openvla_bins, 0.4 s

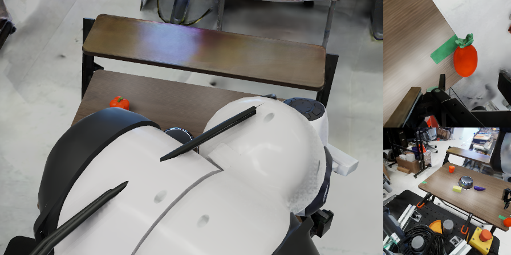R 223 202 922, 16 68 71, 67 46 -59, 68. Camera 975, 0 -55 -83

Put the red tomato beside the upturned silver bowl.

135 155 157 129 132 132 196
